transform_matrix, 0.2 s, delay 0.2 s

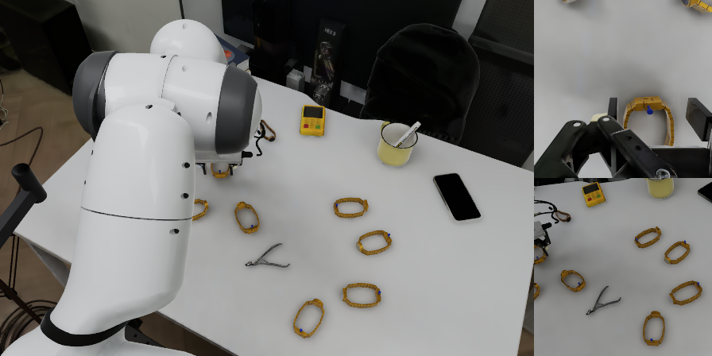R 564 309 30, 0 0 -100, -49 87 0, 67. Camera -11 -190 962, 53 32 -79, 52 -85 0
matrix: -0.869 -0.494 -0.003 0.564 -0.494 0.869 -0.003 0.309 0.004 -0.001 -1.000 0.030; gripper: 0.067

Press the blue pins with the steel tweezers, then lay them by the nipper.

matrix: -0.651 -0.759 0.001 0.561 -0.759 0.651 -0.002 0.320 0.001 -0.002 -1.000 0.053; gripper: 0.066
